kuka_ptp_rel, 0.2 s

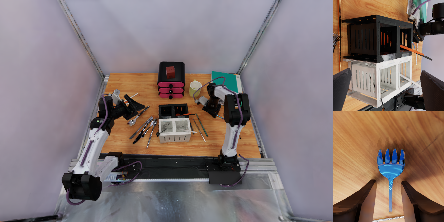R joints 5 118 81 -57 2 -53, 344 -317 13, -5 -5 -100, 84 -54 -2, 30. L joints -4 50 44 -24 33 -46, 259 175 234, 69 -59 -43, 0 -58 81, 84. Camera -183 6 943, 52 2 -86, 0 -100 -2

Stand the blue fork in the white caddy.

R: PTP_REL {A1 0.12, A2 0.00, A3 0.00, A4 -0.31, A5 -0.16, A6 0.10}
R: GRIP(27.0)
